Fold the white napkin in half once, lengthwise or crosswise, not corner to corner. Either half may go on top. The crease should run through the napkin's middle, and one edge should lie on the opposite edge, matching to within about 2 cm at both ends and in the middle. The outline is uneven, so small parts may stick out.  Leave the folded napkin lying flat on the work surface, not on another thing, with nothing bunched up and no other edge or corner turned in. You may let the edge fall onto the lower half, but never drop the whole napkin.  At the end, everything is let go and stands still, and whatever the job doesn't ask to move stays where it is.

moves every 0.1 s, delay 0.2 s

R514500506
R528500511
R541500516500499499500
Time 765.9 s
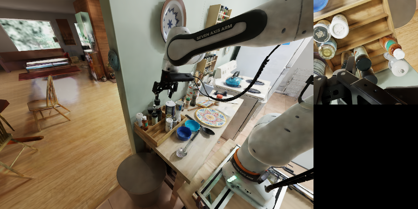C534 R511583385485599497412485455088e612499309

R538498514
R542496512
R545496511502498498500
R551497513502498498500
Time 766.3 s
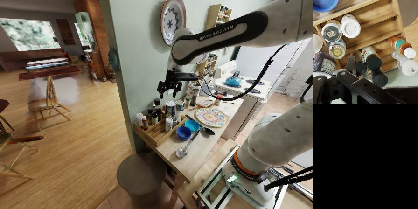C534 R518583389485599496412485455088e614499309

R543497510502498498500
R544497510
R546497511
R550498513501498498500
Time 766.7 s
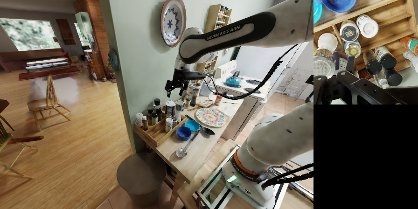C534 R531583394486599497412486454088e618499305

R542498510
R543498509
R544498510501498498500
R549498512501497498500
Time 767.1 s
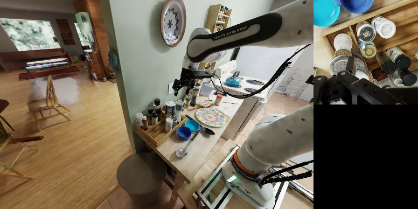C534 R541584398487599497412487454088e620500303

R541498509501498498500
R542498509
R543499510
R548499512501497498500
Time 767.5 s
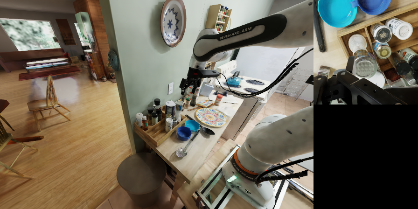C534 R553584403488599498412488454088e622501302

R540499509501498498500
R541499509
R543499510500498498500
R548499512500497498500
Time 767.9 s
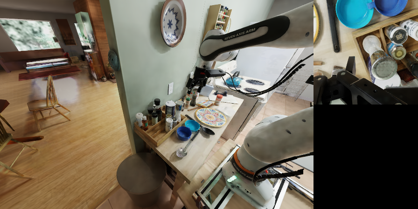C534 R565585407489599498412489453088e623501301

R540499509
R540499509
R541499510
R546500513501498498500
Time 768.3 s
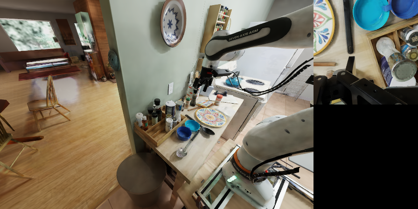C534 R575585411490599498413490452088e624501300

R538499510
R539500511500498498500
R541500513500498498500
R546501516500497498500
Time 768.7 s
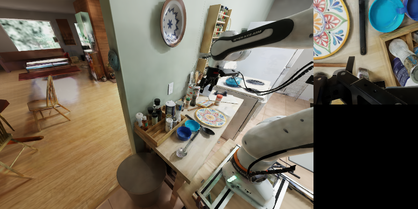C534 R586586414490600499413491452088e624501300

R538500515500498498500
R538501517500498498500
R540501519500498497500
R545502522500498497500
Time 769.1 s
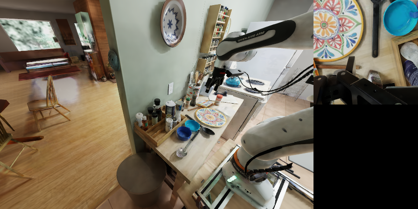C534 R598587417491600499413491451088e625501301

R538501520500498497500
R539502521501498498500
R541502522501498497500
R546503524501498497500
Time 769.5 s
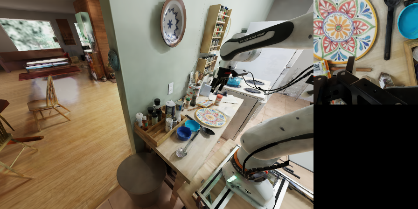C534 R609589421492600498413492451088e624500304

R538502521501498498500
R539503522501498498500
R541504523501498497500
R547505525501498497500
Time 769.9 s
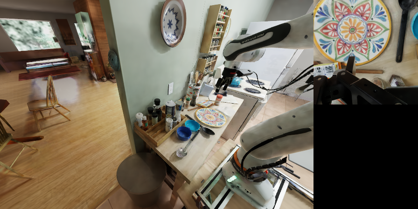C534 R620590425493600498414493450088e624500309

R539504522501498497500
R541505523501498497500
R542505524501498497500
R546506525501498497500
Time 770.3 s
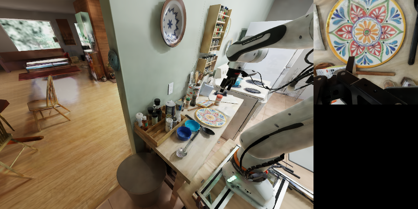C534 R630592429494600498414494449088e623499313

R538505522
R539506522
R539507524
R544508526502499499500
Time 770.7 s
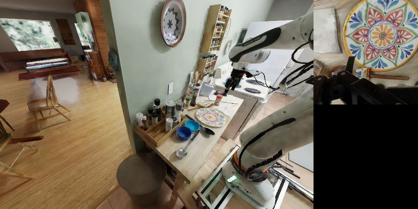C534 R641594433496600498414496449088e622499320

R536506523
R537508523
R539509524501498499500
R544511526
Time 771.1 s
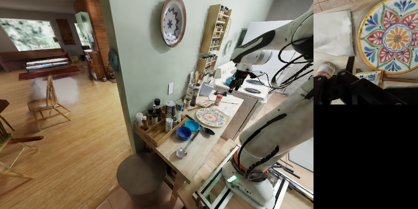C534 R652597437497600499414496448088e620499327

R538509523
R539511523501499498500
R540512525501498497500
R543513525502498498500
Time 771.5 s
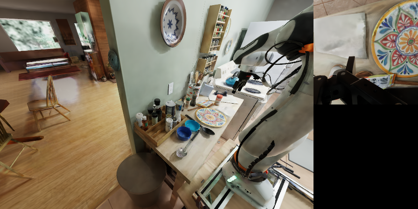C534 R662600441497600499415496448088e618501336

R537511522
R535511521
R530510519501499498500
R527509519
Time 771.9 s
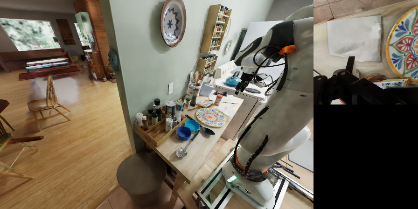C534 R672604445498600499415498447088e617503345

R524508517
R521506516
R518504514
R516503513
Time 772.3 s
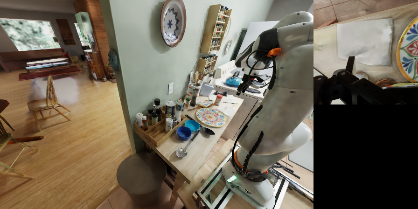C534 R678608448499600498415498447088e617506352

R514502512
R514502512
R513502512502498499500
R511501511
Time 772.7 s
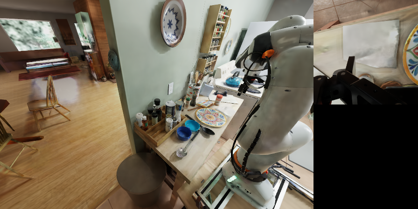C534 R682610449499600498415499447088e617508356

R508500510
R506499509
R505498509
R504498509
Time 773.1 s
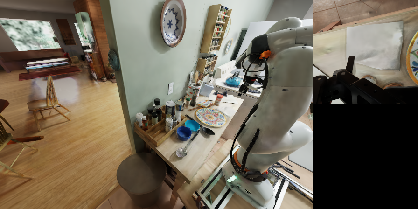C534 R684610450500600498416499446088e617509358

R504498507
R503499504
R501500502
hold
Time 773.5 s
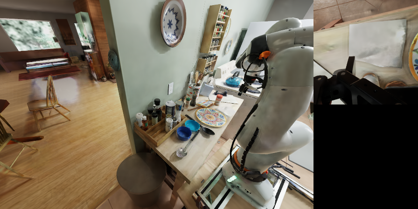C534 R685610451500600500416500445088e617509358

hold
hold
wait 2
R506512506500502500460
R512524513500503500460
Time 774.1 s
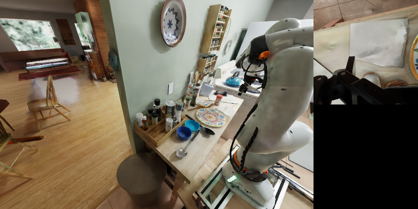C534 R685610452500600500416500445088e617510360

R516532517500504500460
R519540519499504499460
R519544520499504499468
R518542520499504499478
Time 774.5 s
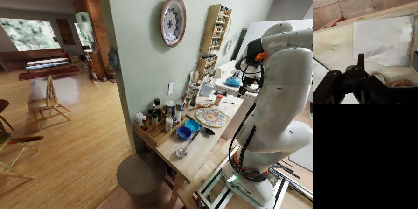C534 R687615455499600501415500448061e618513363

R516542518499504499488
R515543517499504499500
R513540516499504499500
R511542513500504499500
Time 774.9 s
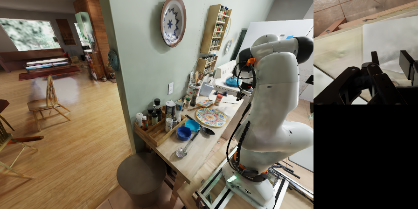C534 R692629459499600500412500452034e620520373

R510543512500504499500
R508542510500504499500
R506528508500503500500
R504524506
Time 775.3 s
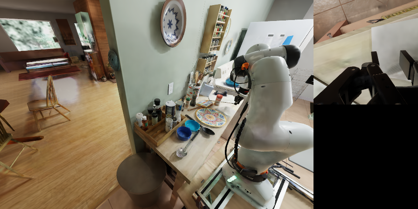C534 R695644462500600500410500455034e623529380

R503520506
R502518505
R501513504
R501512504
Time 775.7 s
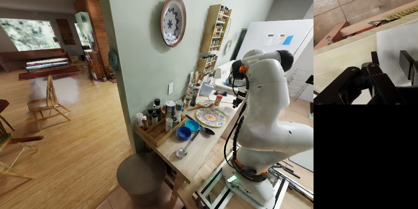C534 R696651463499600500410499457034e624533383

R501510504
R501509504
R501506503
R501506503
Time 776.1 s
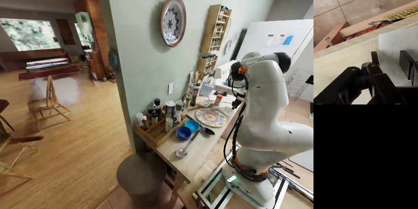C534 R696655463499600500410499457034e625535384

R501506503
R501505503
R501505503
R501505503
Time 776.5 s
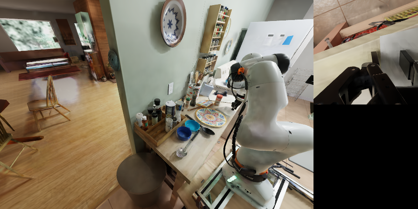C534 R696658463499600500409499458034e625537385

R500503503
R500501503
R500501503
R500501503
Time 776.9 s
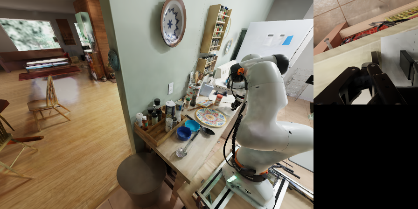C534 R696659463499600500409499458034e626537386

R500501503
R500501502
hold
hold
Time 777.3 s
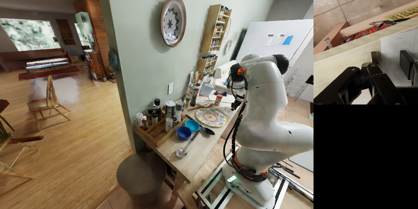C534 R696659464500600500410500457034e626537386

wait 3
R500502500
R500503500
R500503500
R500503500
R500502500
R500502500
R500502500
R500502500
R500502500
R500502500
R500502500
R500502500
R500502500
R500502500
R500502500
R500498500
R500493500
R500493500
R500493499
R500494499
R500494499
R500494499
R500494499
R500494499
R500494499
R500494498
R500495498
R500495497
R500495497
R499496497
R498497497
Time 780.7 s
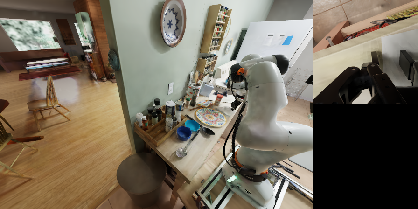C534 R696659465500600501410500457034e626537386

R497498497
R497499496
R498500496
R498500497
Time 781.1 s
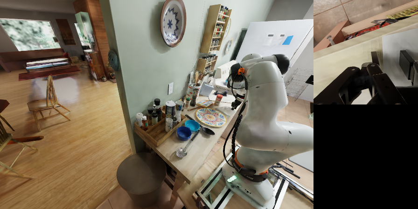C534 R696658465500600501410501457034e626537385

R499500498
R499500498
hold
R499500499500501499466
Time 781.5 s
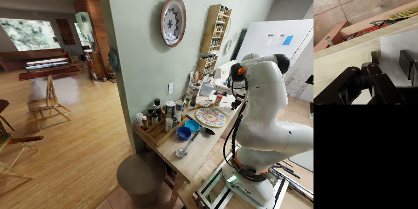C534 R696658464500600500410500457034e626537385

R499500500500500499466
R499500501500500499468
R500500501500500499479
R500501501500500499488
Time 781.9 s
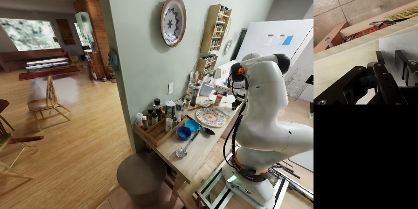C534 R696658464500600500410500457012e626536385

R501501501500500500492
R501501501500500500492
R502500501500500500492
hold
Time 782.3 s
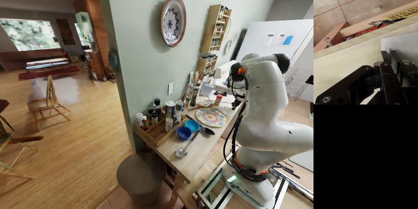C534 R696658464500600500410500457008e624536385

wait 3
R503498503504500492492
R505495504508500485492
R505491504511500478492
R500487500511500476492
R494478496512500476492
R491470493512500476492
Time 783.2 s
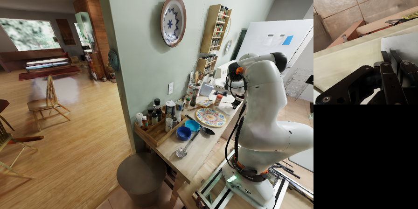C534 R699656467518598509412520458008e619534385

R482462486513500476492
R474457482513500476492
R477469482509500484492
R483482485505500491492
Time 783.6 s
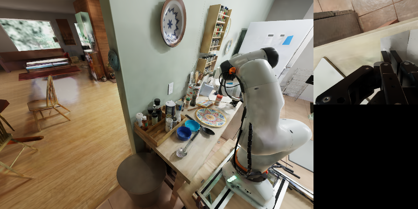C534 R696646467544588520421548462008e605531382

R494492489502500497492
R504494492
R506495495
R503495498
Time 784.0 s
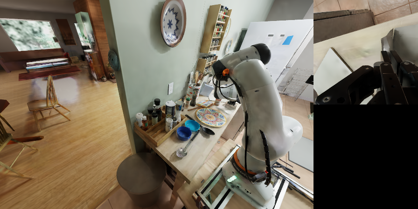C534 R691643464550584522425555464008e596529379

R500497499
R499498500
hold
hold
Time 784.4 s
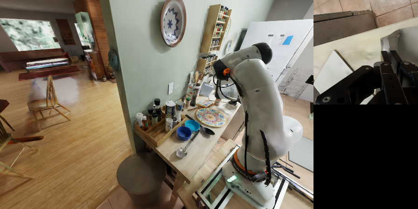C534 R692642463550583523425555464008e596528379

hold
R500502501
R499502501
hold
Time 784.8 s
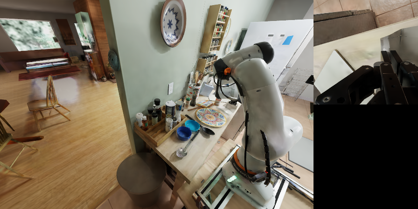C534 R692642463550583524425555464008e597527378

hold
hold
hold
hold
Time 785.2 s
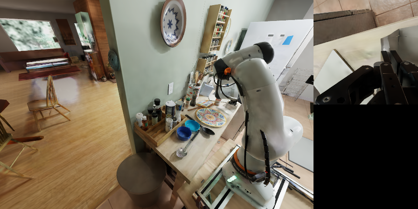C534 R692642463550583524425555464008e596527378

R490491496504500492492
R480482492508500485492
R469482486510501478492
R463486483511501474492
R465495482511502474492
R471499484511502475492
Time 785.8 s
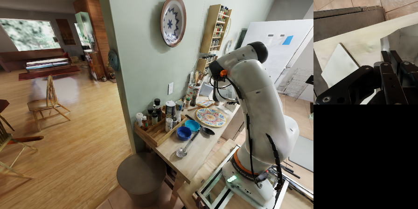C534 R683639461559575530432566468008e584531376

R479505487508502480492
R484507490506502485492
R494500497505501490492
R494501499505501493492
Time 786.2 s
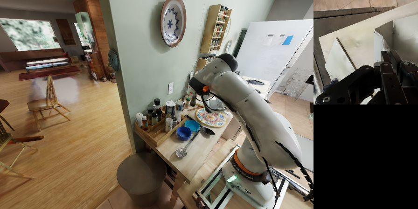C534 R672645455570563533443578472008e564543373

R493502499505501495492
R492502499504501496492
R490500499504501497492
R489497499504501497492
